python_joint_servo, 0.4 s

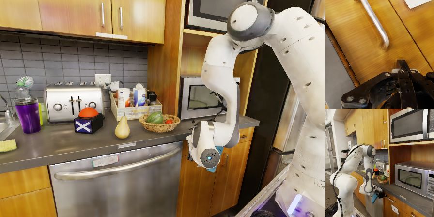R joints 6 36 10 -145 -126 109 108, 484 -19 47, 73 -55 -41, -6 54 -84, 0. Camera -36 607 500, 76 -59 -28, -60 -80 4
arm.servo_j([0.107, 0.621, 0.183, -2.530, -2.201, 1.901, 1.886])
arm.gripper.move(0.000)

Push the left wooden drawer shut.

arm.servo_j([0.139, 0.591, 0.205, -2.581, -2.156, 1.888, 1.888])
